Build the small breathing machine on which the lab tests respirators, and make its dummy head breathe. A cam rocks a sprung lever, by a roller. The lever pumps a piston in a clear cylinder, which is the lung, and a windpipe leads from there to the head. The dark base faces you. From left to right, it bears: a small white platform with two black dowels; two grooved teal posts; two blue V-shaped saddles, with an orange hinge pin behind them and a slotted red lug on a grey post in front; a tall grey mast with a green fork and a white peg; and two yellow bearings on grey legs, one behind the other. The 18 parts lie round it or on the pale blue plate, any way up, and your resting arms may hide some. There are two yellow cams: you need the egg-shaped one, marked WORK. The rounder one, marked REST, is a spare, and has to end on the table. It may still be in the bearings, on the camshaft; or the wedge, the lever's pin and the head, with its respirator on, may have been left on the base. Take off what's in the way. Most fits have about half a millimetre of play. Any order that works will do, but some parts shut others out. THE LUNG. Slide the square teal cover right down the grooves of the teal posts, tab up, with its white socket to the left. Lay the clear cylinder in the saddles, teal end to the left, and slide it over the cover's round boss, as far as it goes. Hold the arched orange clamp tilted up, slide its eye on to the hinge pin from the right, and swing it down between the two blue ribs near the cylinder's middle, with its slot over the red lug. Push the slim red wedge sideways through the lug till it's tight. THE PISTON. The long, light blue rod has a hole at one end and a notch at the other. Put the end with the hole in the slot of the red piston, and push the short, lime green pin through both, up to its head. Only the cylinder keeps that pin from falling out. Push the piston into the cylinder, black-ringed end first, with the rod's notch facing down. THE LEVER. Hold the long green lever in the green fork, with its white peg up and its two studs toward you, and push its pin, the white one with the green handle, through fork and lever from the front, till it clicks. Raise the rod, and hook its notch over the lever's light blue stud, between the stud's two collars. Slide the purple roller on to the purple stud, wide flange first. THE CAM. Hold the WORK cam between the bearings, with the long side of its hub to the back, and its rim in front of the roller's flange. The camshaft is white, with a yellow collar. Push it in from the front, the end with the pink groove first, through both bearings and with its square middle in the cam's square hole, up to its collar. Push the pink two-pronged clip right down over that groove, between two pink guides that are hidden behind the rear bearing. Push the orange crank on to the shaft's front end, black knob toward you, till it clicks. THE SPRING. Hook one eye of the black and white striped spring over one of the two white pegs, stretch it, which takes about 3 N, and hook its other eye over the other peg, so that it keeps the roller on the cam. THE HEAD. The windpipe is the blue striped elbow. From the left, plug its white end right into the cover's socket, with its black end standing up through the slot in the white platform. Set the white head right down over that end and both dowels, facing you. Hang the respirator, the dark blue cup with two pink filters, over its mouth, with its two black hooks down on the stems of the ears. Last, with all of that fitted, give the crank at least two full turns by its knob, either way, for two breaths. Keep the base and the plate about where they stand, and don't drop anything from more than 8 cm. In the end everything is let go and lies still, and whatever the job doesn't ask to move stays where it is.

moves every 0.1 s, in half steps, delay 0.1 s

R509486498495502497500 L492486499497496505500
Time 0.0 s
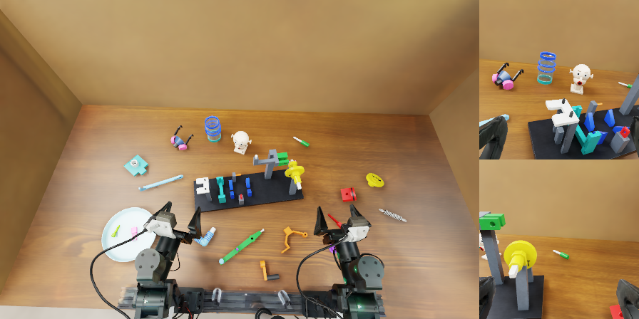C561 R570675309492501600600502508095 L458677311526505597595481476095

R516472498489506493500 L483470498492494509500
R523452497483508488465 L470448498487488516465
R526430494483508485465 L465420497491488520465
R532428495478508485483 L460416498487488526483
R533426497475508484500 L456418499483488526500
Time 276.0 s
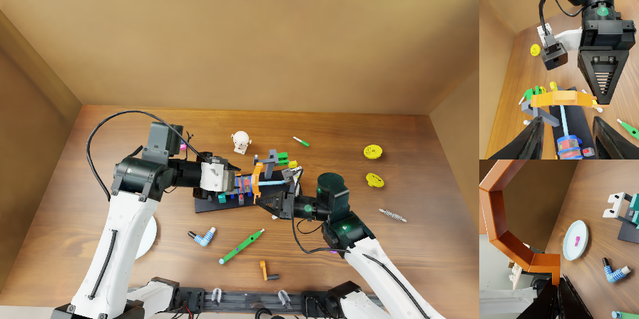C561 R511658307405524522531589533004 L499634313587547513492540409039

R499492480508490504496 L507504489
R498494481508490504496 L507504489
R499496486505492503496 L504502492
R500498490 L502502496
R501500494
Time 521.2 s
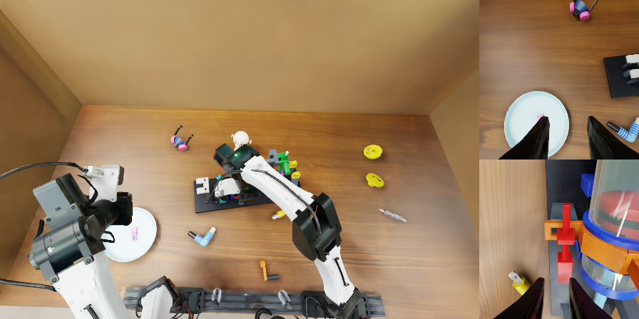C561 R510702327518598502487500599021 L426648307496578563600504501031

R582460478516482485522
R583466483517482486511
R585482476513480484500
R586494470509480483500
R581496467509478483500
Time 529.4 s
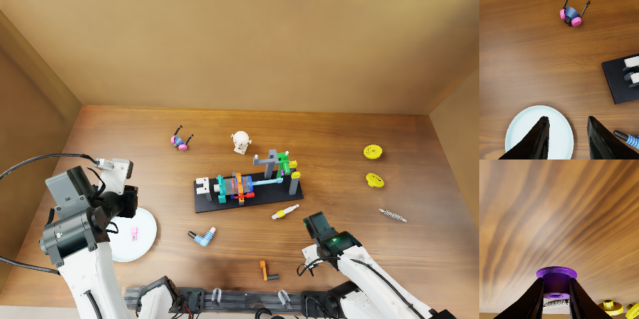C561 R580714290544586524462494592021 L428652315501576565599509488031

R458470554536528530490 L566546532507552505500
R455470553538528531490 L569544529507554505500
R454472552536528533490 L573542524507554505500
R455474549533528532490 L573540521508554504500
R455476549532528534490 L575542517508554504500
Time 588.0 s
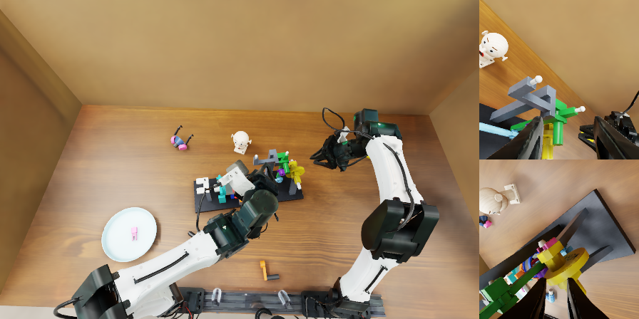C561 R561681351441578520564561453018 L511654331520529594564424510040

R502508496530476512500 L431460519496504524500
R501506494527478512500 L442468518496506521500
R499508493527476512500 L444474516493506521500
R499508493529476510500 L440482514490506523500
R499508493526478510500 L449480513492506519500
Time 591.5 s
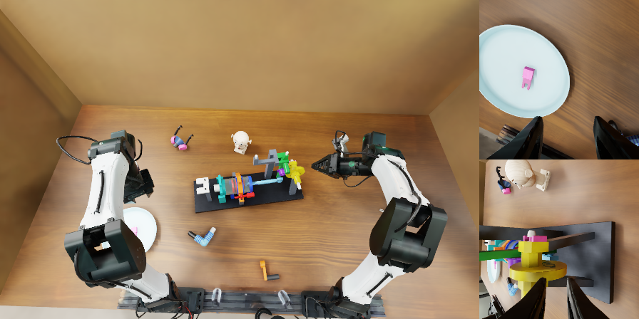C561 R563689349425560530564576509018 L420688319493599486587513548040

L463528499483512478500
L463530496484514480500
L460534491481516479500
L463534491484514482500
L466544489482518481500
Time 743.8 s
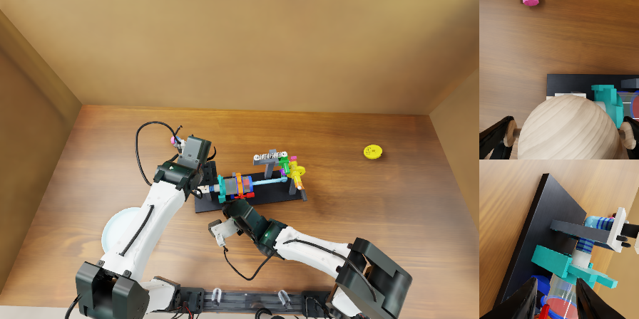C561 R488701317449564557461424552032 L465678338493587548599500514082

L506504498
L507502499
L507500499
L507500499
L507500499
L506500498
L504500499
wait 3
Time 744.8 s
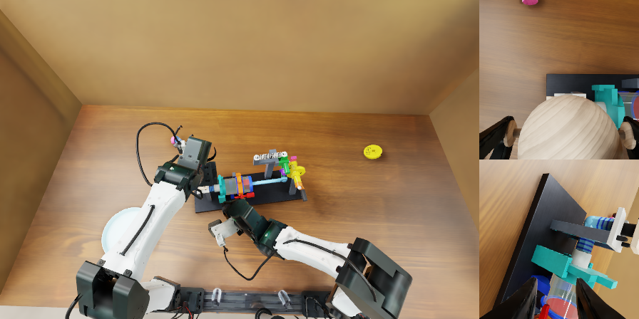C561 R488701317449564557461424552032 L465679338493587548599500514082

hold
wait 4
L502502499
L503504498
L503508498
L504508499
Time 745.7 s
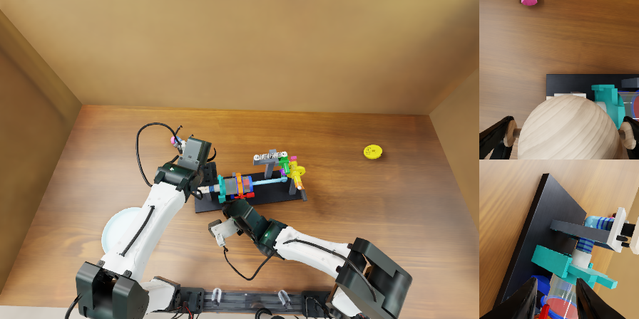C561 R488701317449564557461424552032 L465679338494587549599500513082

L504508499
L504508499
L504508499
L504506499
L503504498
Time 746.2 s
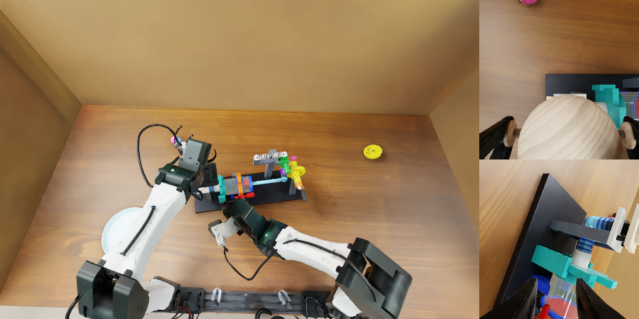C561 R488701317449564557461424552032 L466680338494587549599500513082

L503502498
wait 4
L494506502500496500490
L485510504499494498490
L485516504
L488518502
L491520502
L491518502496496498490
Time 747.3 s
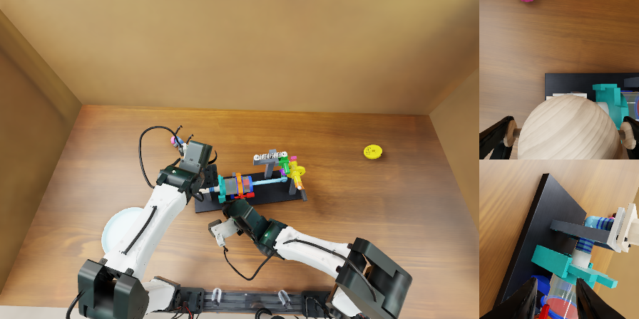C561 R488701317449564557461424552032 L466683338494587549599500513082

L494514499
L498514494494500499490
L497518492493500501490
L494522492493498501490
L494522492493498501490
L494522492493498501490
L494510499496498501490
L495500504500498500490
L495500504
L495500504
L495500504
L495500504
L495500504
L497500502
hold
L498500501500498500514
L498500501500498500514
L498500501500498500510
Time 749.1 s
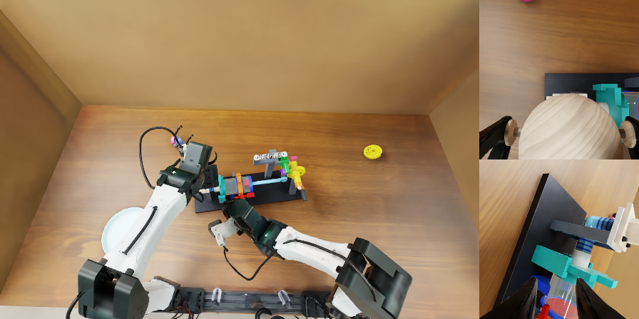C561 R488701317449564557461424552032 L466683338494587549599500513089

hold
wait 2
R511514501494504505500 L503470498503500498500
R522526503488508507500 L509440493509500495500
R524530501486508508500 L512434496511500494500
R519526505484510515500 L505442503506504495500
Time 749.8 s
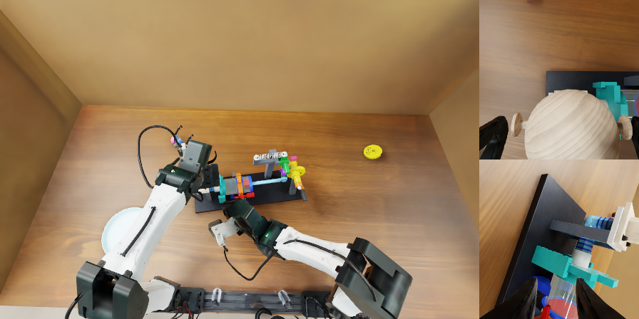C561 R488702318448564556463424553032 L465679337494587549599499514094

R510514510481510525500 L501458507494510499500
R509510511476512531500 L499470531490522497500
R509512511473512534500 L501478556489534496500
R506512508473512534500 L496496572491542495500
R507512505472510532500 L497506577495548494500
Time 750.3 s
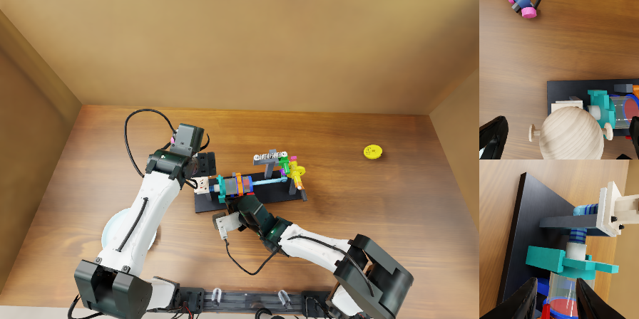C561 R489701321441558556482423561032 L464671343498588547600497509094

R508512501476508527500 L498510565498546494500
R508510501477506526500 L494516563502546493500
R510510503477506526500 L487520567504546492500
R510510503477506526500 L481522566504544492500
R510510503477506526500 L477530564507544492500
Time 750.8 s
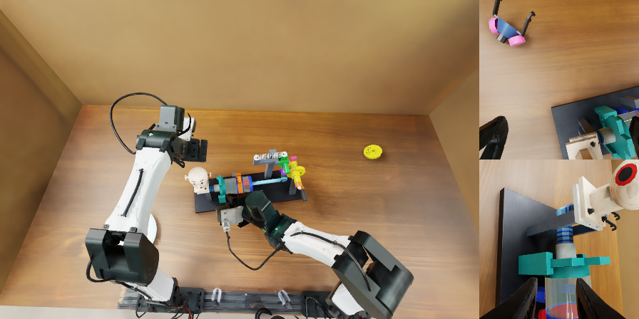C561 R489699324433551554501428569032 L458675359512589544599493486094

R511508501476504527500 L476530563509544493500
R511508501476504527500 L472530561512544493500
R513506500476504527500 L468532559514544492500
R513506500476502527500 L464534557517542492500
R514506499476502527500 L464534554517542492500
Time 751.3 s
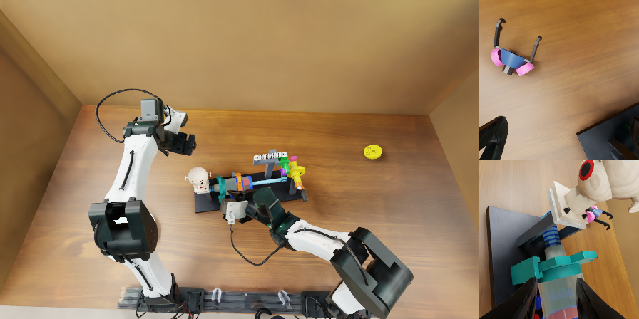C561 R490696326427543552515435574032 L449682370523586545594491469094

R514506499474502526500 L463538550519540492500
R515506496474500526500 L461540551522540493500
R516504498477500526500 L460540547522538493500
R510496500479498525500 L462544545522536493500
R504490502482498522500 L465546543523534494500
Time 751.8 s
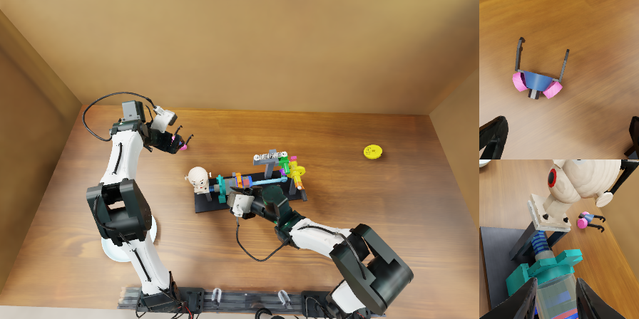C561 R491693328421534550527446579032 L437691380534581549587492452094

R500482503485496522500 L468546540523532494500
R500486503490498516500 L484532528519526495500
R505492503488498514500 L497530522518526496500
R508494504488498514500 L506526521518524496500
R511496504488498514500 L506530521518524496500
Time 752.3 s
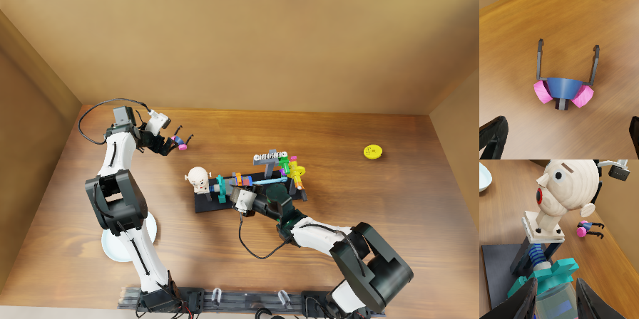C561 R491690328417528548532453583032 L430700386541575552580497441094

R508502501489498509500 L504526512512518496500
R507508499491498505500 L510522510508514497500
R507510499492500503500 L517514512506510495500
R507510499 L520514512506508495500
R508510501 L523518513503508495500
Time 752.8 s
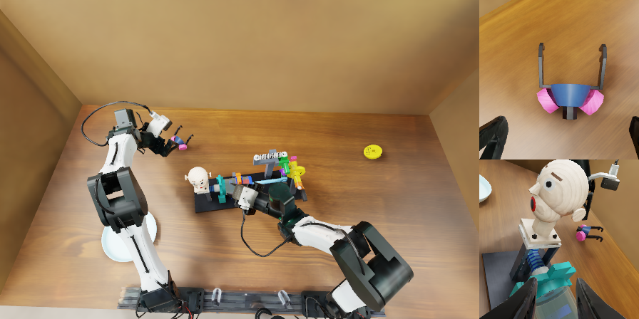C561 R491688328415525546534458584032 L430704389543572554577502436094

R508510501 L525522509501508494500
R507510499 L527526509499508493500
R505510496 L530520512501508494500
R503506498 L532512511501508494500
L529506510501508494500
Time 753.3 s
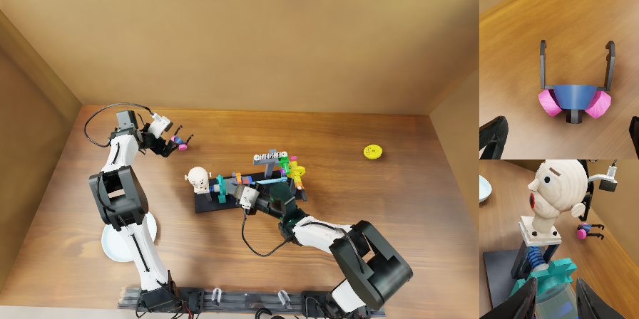C561 R492689328415525546534459585032 L430707390544572553577501436094

L525504509502506496500
L522506505501506494500
L522508503501506494500
L522508503501506494500
L521508501501506494500
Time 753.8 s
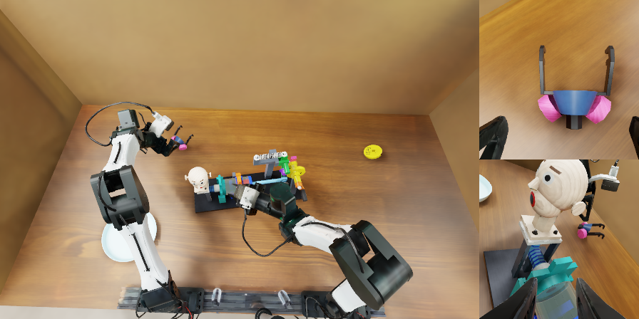C561 R492689328415525546534460585032 L432706391544572554576502435094

L516506500499504496500
L507502499
hold
hold
hold
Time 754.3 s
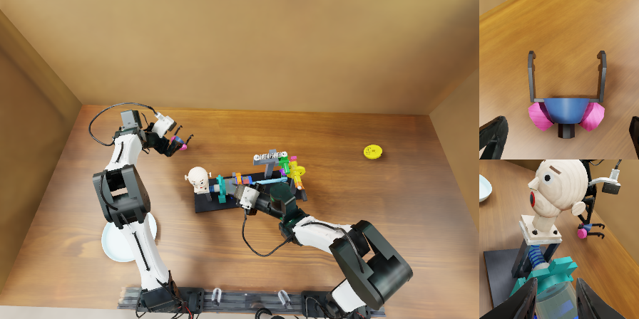C561 R492689328415525546534460585032 L434707391547571553575500434094

hold
L509524498497500500500
L516546495495500497500
L521558491492500496500
L522548495492500496500
L518530506496500498500
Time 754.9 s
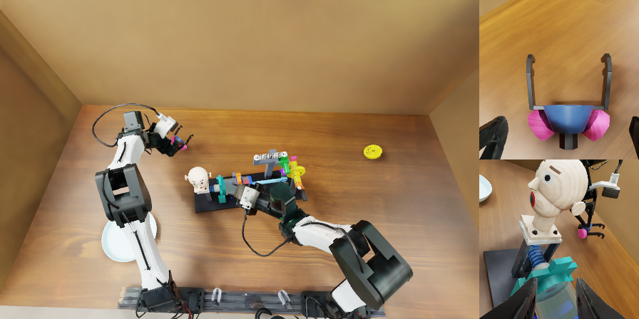C561 R492689328415525546534460585032 L435710393547570553575500433094

L512512516502498499500
L509510518
L508508517
L507510512
L506512511
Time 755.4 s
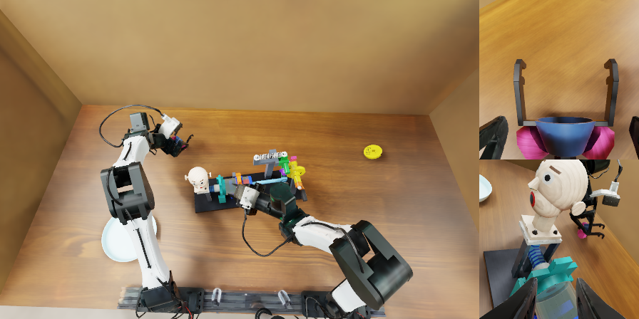C561 R492689328415525546534460585032 L438714395548569554575500433094

L507512512
L503508510
L503508510
L500506510
L499506508501498504492
